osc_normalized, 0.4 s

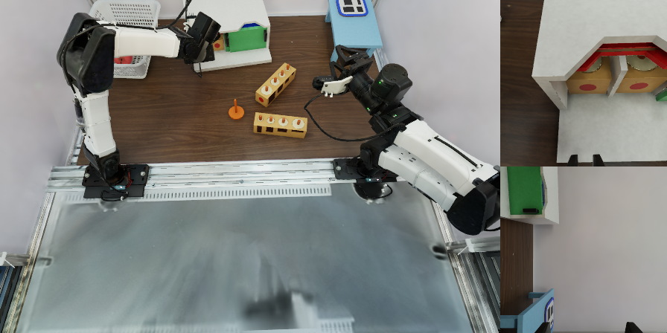R 251 -281 231, 91 42 0, 1 0 100, 50. L 436 142 98, 75 13 -65, 15 -99 -2, 9. Camera -291 -23 746, 39 -1 -92, -3 -100 0

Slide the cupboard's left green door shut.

[0.000, 0.000, 0.000, 0.000, 0.000, 0.000, -0.11, 0.013, -0.157, 0.018, 0.017, -0.066, -0.008, 0.61]
